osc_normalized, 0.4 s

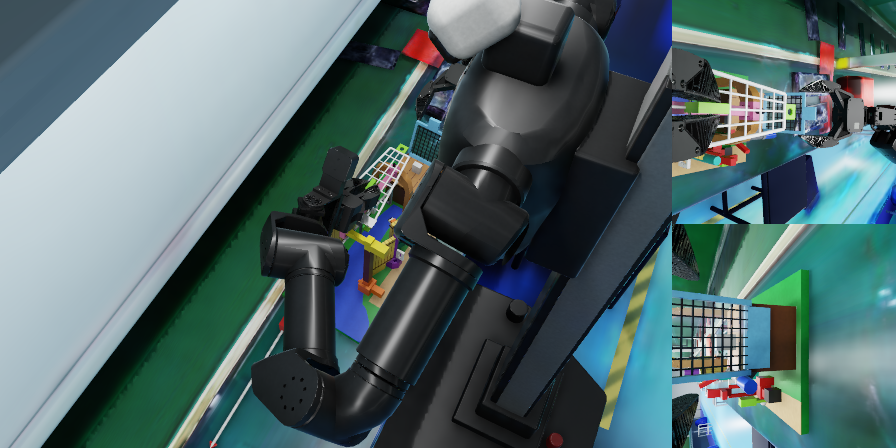R 202 -278 130, 11 86 -50, -99 12 0, 92. L 235 -2 230, -10 -86 -49, -99 12 -1, 9. Camera -68 731 1265, 26 -50 -83, -89 -46 0

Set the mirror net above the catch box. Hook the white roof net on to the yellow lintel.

[0.000, 0.000, 0.000, 0.000, 0.000, 0.000, -1.00, 0.006, 0.052, -0.031, 0.006, 0.005, -0.003, 1.00]
